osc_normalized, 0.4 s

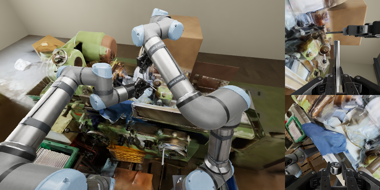R 542 -34 619, -22 26 -94, 60 -72 -34, 29. L 441 -63 594, 62 -73 -26, 18 -20 96, 12. Camera -111 -34 1114, 68 0 -74, 1 -100 1

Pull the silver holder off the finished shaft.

[0.000, 0.000, 0.000, 0.000, 0.000, 0.000, 1.00, 0.180, 0.739, -0.153, 0.074, 0.158, 0.438, 1.00]
